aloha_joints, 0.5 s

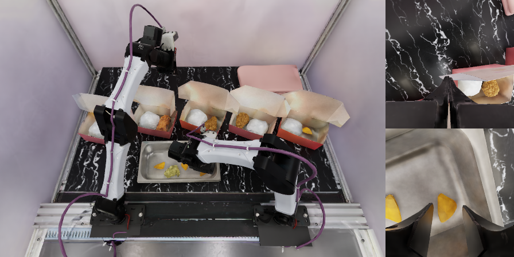R joints 65 112 77 -60 28 83, 183 -25 35, 40 -26 -88, -32 -94 13, 45. L joints -16 138 149 -59 18 -5, 539 94 206, 54 -47 -70, -40 -87 28, 0. Camera -118 11 853, 51 2 -86, 1 -100 -1
[-0.287, 2.405, 2.600, -1.025, 0.313, -0.091, 0.00, 1.135, 1.947, 1.351, -1.052, 0.489, 1.447, 0.51]

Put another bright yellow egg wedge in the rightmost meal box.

[-0.288, 2.407, 2.615, -1.030, 0.311, -0.090, 0.00, 1.138, 1.948, 1.288, -0.966, 0.457, 1.452, 0.52]
